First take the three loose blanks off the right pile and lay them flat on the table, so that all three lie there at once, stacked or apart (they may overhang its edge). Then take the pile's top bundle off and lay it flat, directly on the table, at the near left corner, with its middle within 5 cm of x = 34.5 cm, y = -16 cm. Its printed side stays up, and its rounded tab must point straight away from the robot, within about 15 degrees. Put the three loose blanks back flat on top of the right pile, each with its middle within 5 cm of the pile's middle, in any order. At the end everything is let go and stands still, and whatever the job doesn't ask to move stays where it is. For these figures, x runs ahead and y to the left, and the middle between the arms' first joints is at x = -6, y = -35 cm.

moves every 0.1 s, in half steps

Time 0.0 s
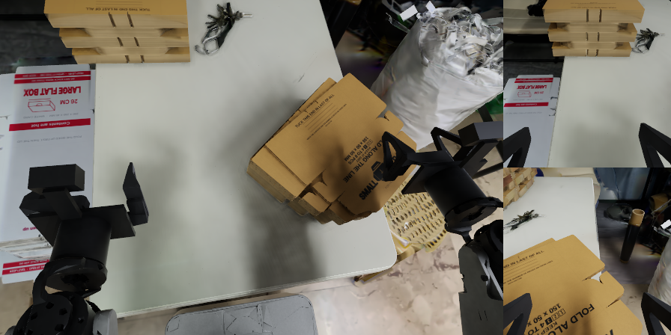C568 R581603313487533593599499514089e597595154 L458610292487538591599499514089e487594136

R508502501495496507460
R520506503490494515460 L501496504
R533506507484490524460 L501496504
R539504510484488528478 L501496504
R541506512482486530494 L502498502
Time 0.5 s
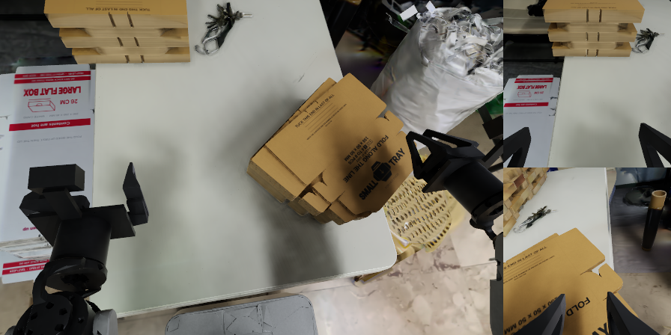C568 R586604313472540587596519521033e600597158 L458610292487538591599499514089e487594136

R539508510482486530500
R539508512482486530500
R541506512482486530500e557504540
R541508512480486529500e567500540
R543508510480486527500
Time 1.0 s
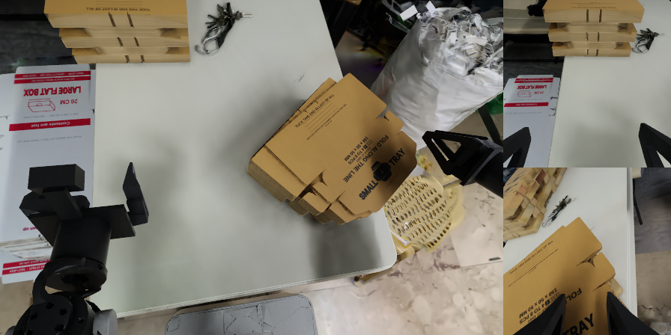C568 R594607315450544575583549528033e612598167 L458610292487538591599499514089e487594136

R545508510480486527500
R541506512482486530500e577488539
R541508512482486530500e590480537
R543510510480486529500
R545518508478486527500
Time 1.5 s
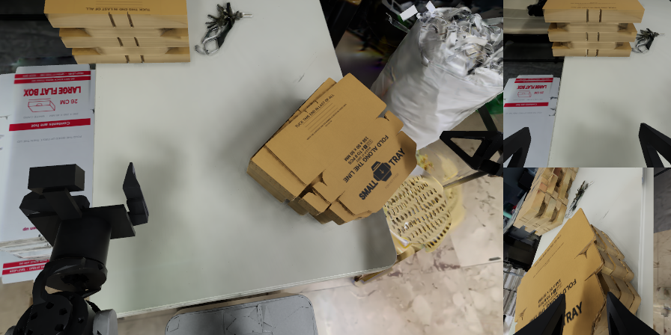C568 R603609316430539560563573526033e629594176 L458610292487538591599499514089e487594136

R537516509482486528500e614454536
R531522506479482531500e622444540
R541528508477484531500e618438549
R543536508475484533500e609438556
R537538507475484535500e598438564
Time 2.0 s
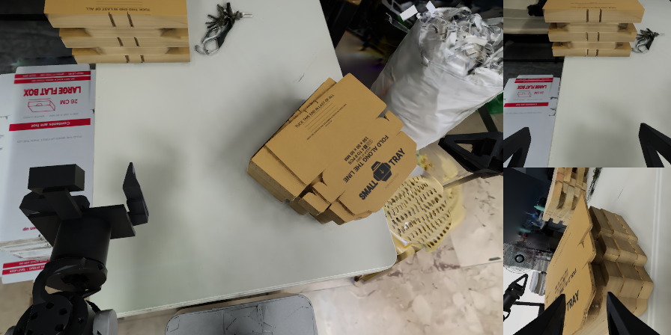C568 R606615316415527544539590520033e649585185 L458610292487538591599499514089e487594136

R535538511475484535500e588440575
R535536513477484533500e577442584
R513524520477484531500e562448590
R492510527479486531500e549454596
R471494534484488528500
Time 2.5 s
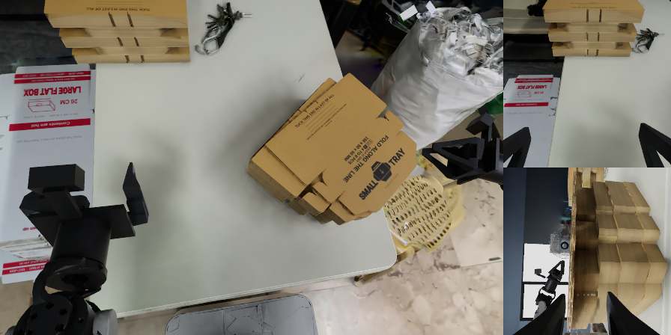C568 R604623316404508528509599503033e663574202 L458610292487538591599499514089e487594136

R462482537488490525500
R478482529494496513500e513480552
R497486520e511484524
R514488512
R509496505
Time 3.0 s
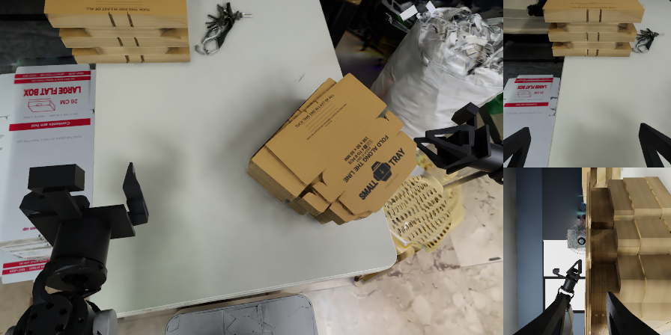C568 R600620320403500524500600500033e665571212 L458610292487538591599499514089e487594136

R504500503
R504500503
hold
R478500511
R453500518
R434498521e486508528
R426492522e489502535
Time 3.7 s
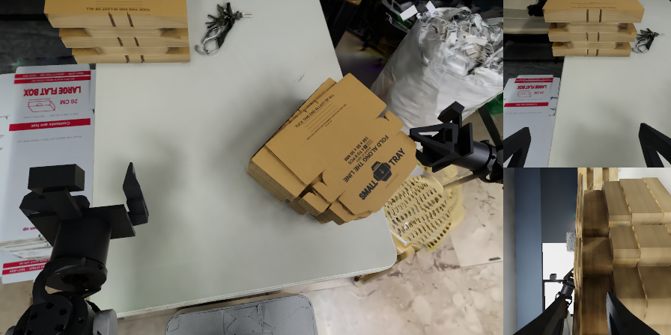C568 R591623322403501525500600498033e663573213 L458610292487538591599499514089e487594136

R445490520
R468482526
R482488514e503492519
R490494503e508488513
hold
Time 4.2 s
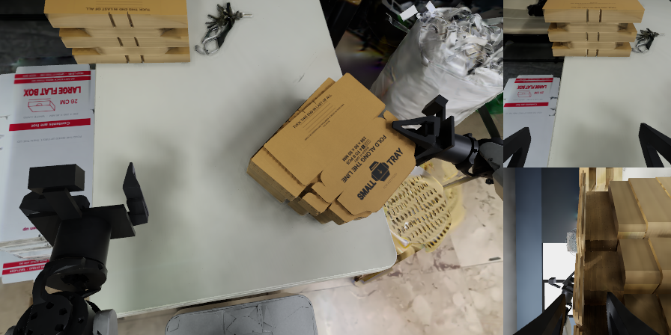C568 R584621325403500525500600499033e662572218 L458610292487538591599499514089e487594136

R504494503
R500496502
hold
hold
R500496498500500500467
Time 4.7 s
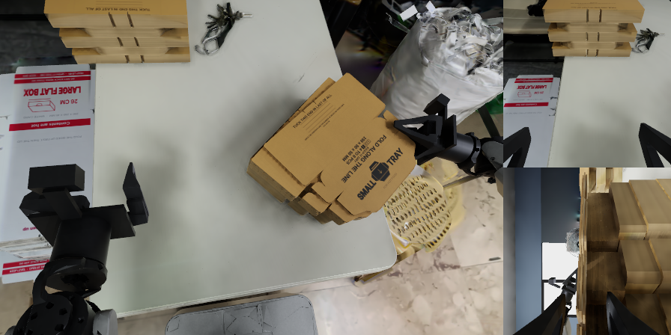C568 R585621325403500525500600500026e663572218 L458610292487538591599499514089e487594136

R500492500500500500467
R502492500500500500482e514480512
Re514482512
R506500503
R503498507
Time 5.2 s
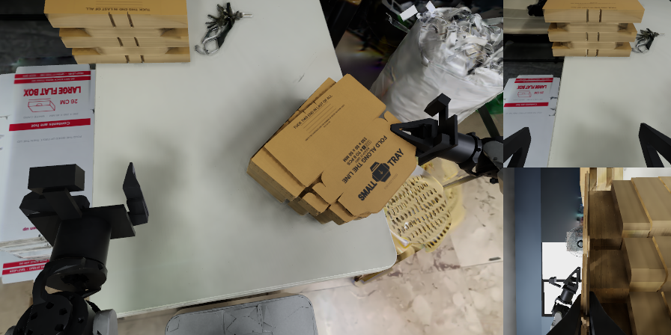C568 R585620324403500525500600499005e664570219 L458610292487538591599499514089e487594136

R501478524502508500496
R500460542500516500496
R500442573502526502496
R499434589502534502496e506490517
R499458603502538502496e485508522
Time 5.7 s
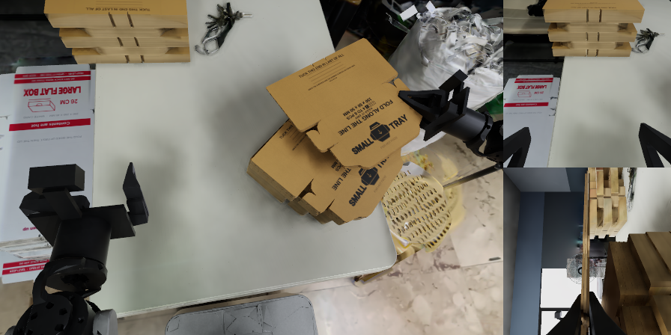C568 R586611340410502544501600499005e664570220 L458610292487538591599499514089e487594136

R495480606502538502496
R496498613502540502496
R490504610502540502496
R491504608499540504496e404570523
R494502612501542504496e389574527
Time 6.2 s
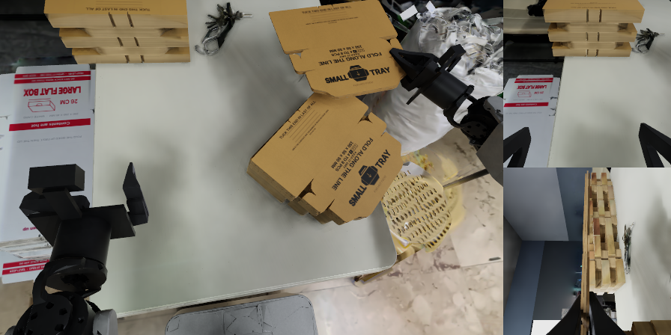C568 R586610366429502570502600500005e651579227 L458610292487538591599499514089e487594136

R494532610501542504496e376570535
R490570610499542504496e367560552
R485610579497530504496e375546553
R484630554497520504496e387532555
R488636531497510504496e405518555
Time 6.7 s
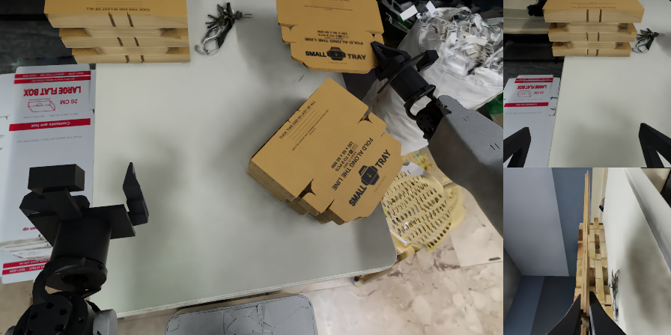C568 R587629383447501585501600500005e628589236 L458610292487538591599499514089e487594136

R490626515
R492590511500504502496
R500562514
R498534514
R498522514
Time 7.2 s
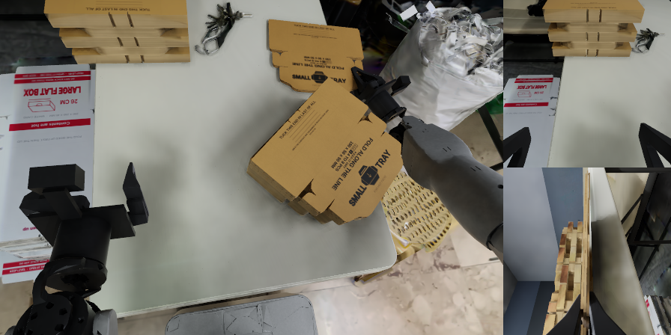C568 R587649384449501586501600499005e615589246 L458610292487538591599499514089e487594136

R497510508
R495502503
hold
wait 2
R498500502500500498540 L509502505495506493500
R498500502500500500540 L518506513492510487500
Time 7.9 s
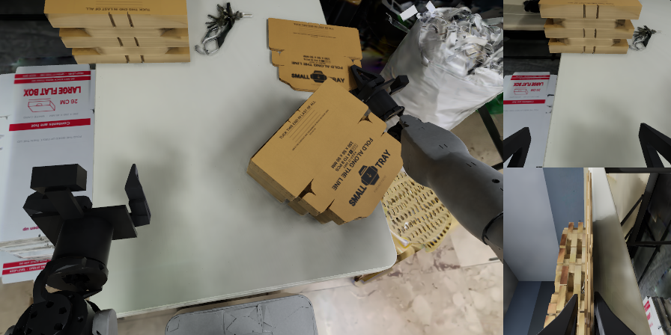C568 R586650385449501586501600499023e613588248 L460611292491541591599496512089e487595137

R498502500500500500540 L529506520487516480500
R500504500500500500520 L533504527485520478500
R501504496500500500507 L534506529483522475500
R503502494 L532508529483522475500
R510502483 L532510529483522475500e450518551
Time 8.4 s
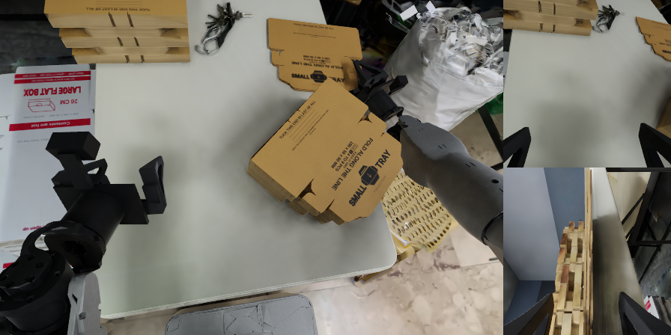C568 R585649385448500586500600500053e614589247 L470613298517553583596474496089e481599147

R516502474 L534508529483522475500e446516553
R533508456 L530510529483522475500
R544508444 L535510527483522475500
R553508425 L536510527481522475500
R557508413 L538508528481522475500e355486552
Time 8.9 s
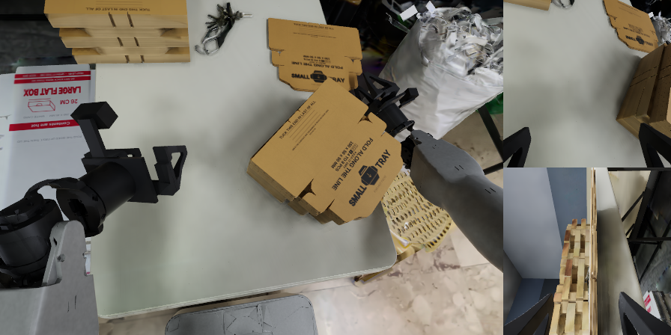C568 R592648373448499586499600501053e623592234 L480615304544556570586452485089e469601159

R547496412496498497500 L533512527480526473500e318472561
R530492434 L513516520482520481500e345470551
R521476438499498496500e543502425 L517516525481522479500e355466566
R516476458e526502443 L510510518486516486500e386468550
R508464443500496498500 L513510522484518484500e406470561
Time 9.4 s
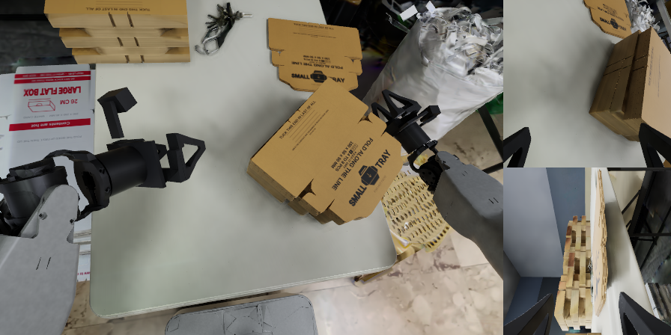C568 R598643359447502585501600499053e635592216 L488618307563555555574436480089e443597168

R507478449496496497500 L499504518491510493500
R515472436496496497500 L507504523492512489500
R517482452496498497500 L512500514495508489500e452480536
R512464443498496498500 L523516511488514486500e447474549
R510476455496496497500 L496504516493508493500
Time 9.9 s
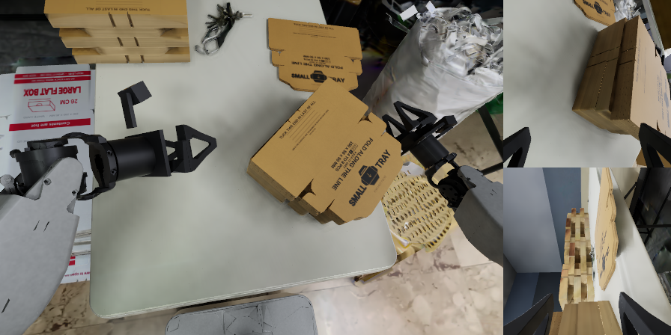C568 R599637346445505583503600496053e644589203 L492620309574551543564426478089e431592179

R509458435498494498500 L502502527490512488500
R514456415495494495500e549466414 L522502527487516480500e451468574
R511442393495492495500e553456394 L539510524481524475500e444458595
R495452378491492495500e550452388 L519506535483522477500
R481456366491490495500e547446383 L514502544483520475500e454448613
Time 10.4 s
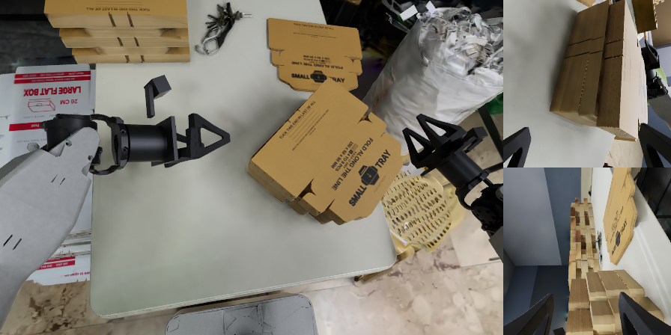C568 R601626330442508581505600494053e654582187 L500622312588541526546414480089e423586195

R464462357491490495500e539444382 L524502544482522471500e462444624
R450466352489490492500e533444383 L533506541478526469500e473440635
R442470352489490492500e524444386 L534508545477528466500e486436652
R432476351491488493500e518446391 L535508549475530464500e500430668
R440482370491490495500e513452409 L536506556471532460500e518422684
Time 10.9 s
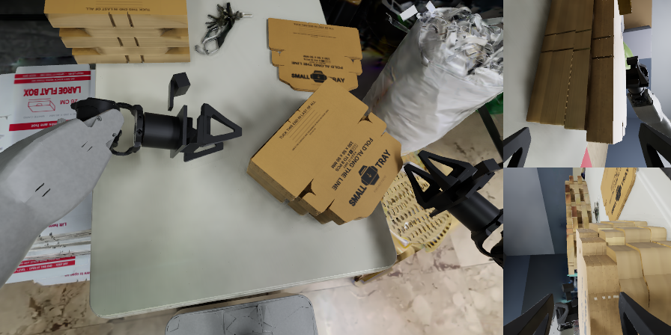C568 R592620305437515576510599489053e658573168 L508625315596527508528405485089e420579214

R449488394492492497500e508460426 L540502562470534457500e540418702
R473494437496496497500 L547502567468538453500e572418716
R493502477 L551502570467540451500e610424724
R503498505 L535498568473534462500e600432692
R503498507 L517492565480526473500e585440658
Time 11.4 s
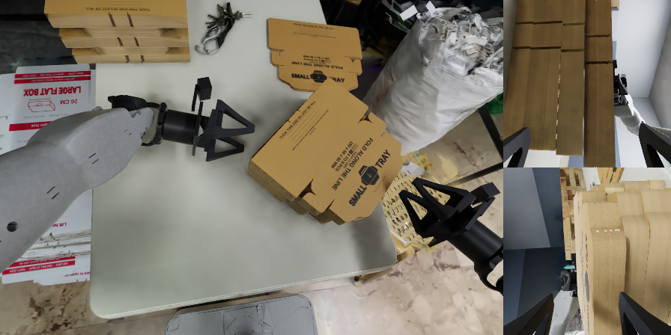C568 R587618294435517574511599487053e659569160 L516628317599507490506400496089e427573233

L501484561486518482500e565448622
L494480556493512489500e546458587
L492480545499506496500e529472553
L498486528
L503490507
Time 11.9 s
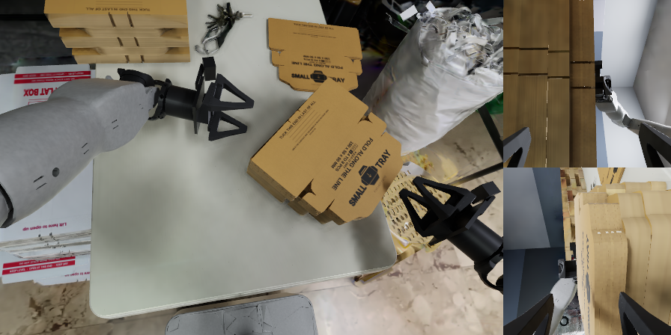C568 R587618294435517574511599487053e659569160 L516624327599499484499400499089e434567248

L501508492
L501510492
L501502496
hold
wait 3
R495502505 L507498505500504500500
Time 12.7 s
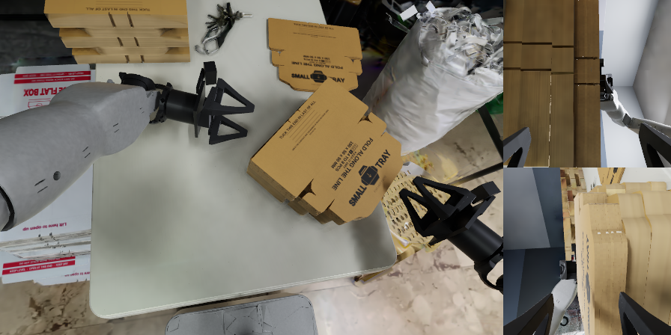C568 R587618294435517574511599487053e659569160 L516625325599500483500400500089e434567248

R490502511 L515496508500510500500
R485502518 L517498507500508500500
R481502521 L517488510e509482523
R481502521 L509488507e498482516
R483498520 L501496504
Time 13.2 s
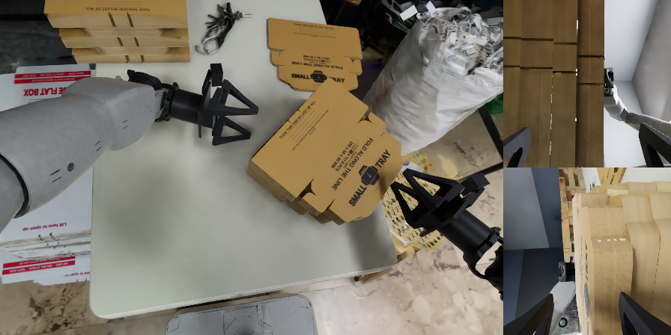C568 R583619299435518574512598487053e657572164 L518626325598500479500400501089e437565252

R485494518500498502500 L501492508
R485492518500496502500 L504496503
R480492523500494500500
R476490527500492500500
R474490529502490502500
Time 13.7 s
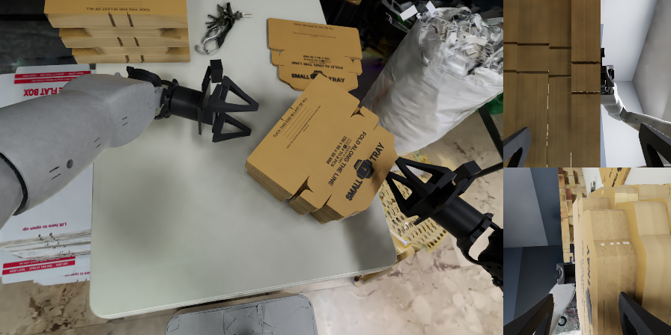C568 R580619304434518572513598487053e656575169 L518625326598500479500400500089e437565252

R474492527502490502500
R472492526500490502500
R472492524500490500500
R472492524502490500500
R470490524502490502500e484520530
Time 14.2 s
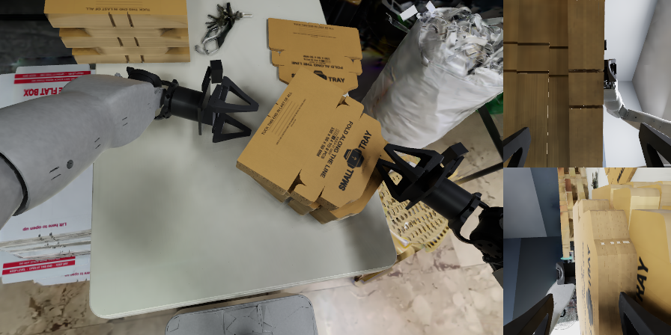C568 R576619310429519568514598488053e656578177 L518625326598499479500400500089e437565252

R471490522500490502500e484520528 L510500497
R468490524501492504500 L523502495
R467492522501492504500 L531500492
R465492519500490502500 L535496493e503498505
R474492510500492502500 L525500492e501496504
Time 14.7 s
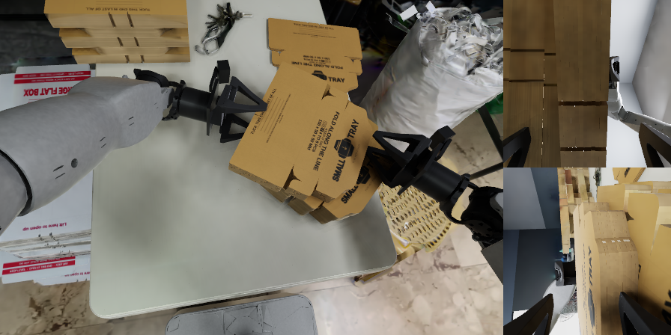C568 R571618316425519563516598488053e653582184 L523625325598499480499400501089e438565252

R482492501 L513502494
R489496494 L502496502
R489498492
R489498492
R489498492
R491498495
R491498495
R491498495
R509492481 L506498499500500500460
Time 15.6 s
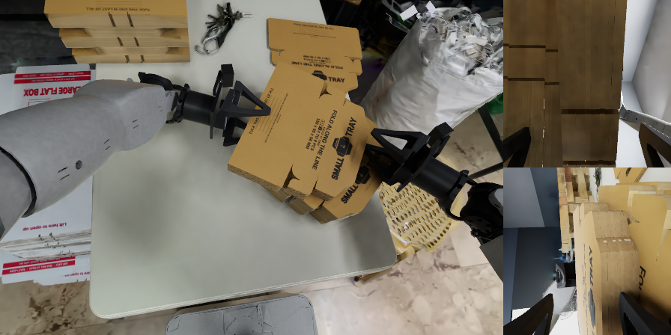C568 R571618316425519563516598489053e653582185 L524626324598500479500400501082e438565252

R529486468 L512496498500500500460
R555484482502502502500 L511496495500500500460
R580498507500506498500 L508496497500500500460
R567508554502510500500 L502500498500500500461
R546510585504512503500e470532542 L500498500500500500468
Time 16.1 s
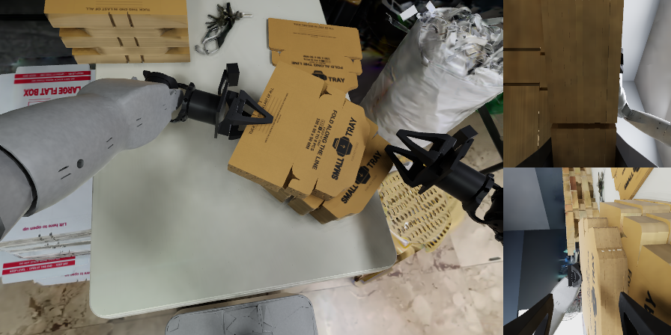C568 R582616318426517565513599489053e657579184 L526625324598501479501400500032e438565252

R535510606506514503500e451546558 L500500498498500500468
R529504607507514505500 L498500498498500500468
R533508606506512503500 L495476493498496498490
R536508604506512503500 L491454491499492496490
R538508604506514503500 L475428478497482492490e408474454
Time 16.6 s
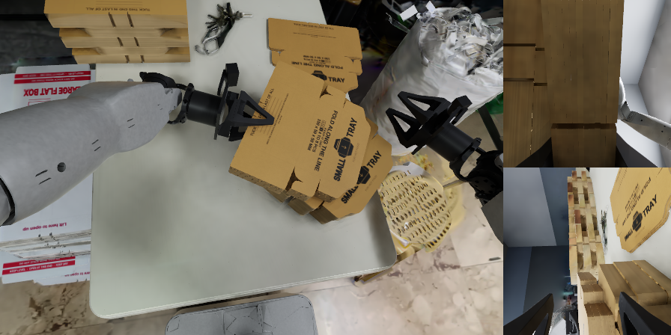C568 R590620342432511572508599492053e647587199 L526623322598504482504400499032e431564248

R534512604506514503500 L460410470496474487490e386464435
R527532591506514503500e444528567 L441418461498464486490e373466411
R527544581505516505500e439526562 L429428458501454482490e376472391
R518562559503516507500 L428436453501446480490e382476376
R514574544503514505500 L429440445499442480490e392480363
